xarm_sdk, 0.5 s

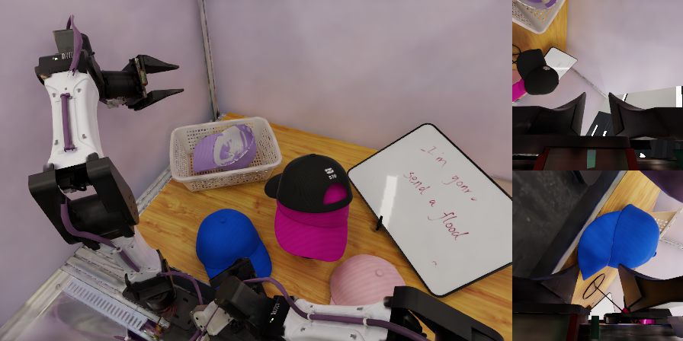R 122 140 42, 41 60 -68, 37 57 73, 80. L 331 401 416, 85 -40 -33, 50 44 74, 44. Camera -121 -4 732, 62 28 -73, 41 -91 -1
right.set_servo_cartesian([121.9, 139.6, 41.6, 133.2, 0.5, 146.5])
right.set_gripper_position(797)
left.set_servo_cartesian([331.2, 401.2, 416.3, 114.2, 35.3, 79.2])
left.set_gripper_position(440)

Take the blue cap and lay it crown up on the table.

right.set_servo_cartesian([123.9, 136.8, 45.9, 134.2, 0.0, 145.4])
right.set_gripper_position(802)
left.set_gripper_position(446)
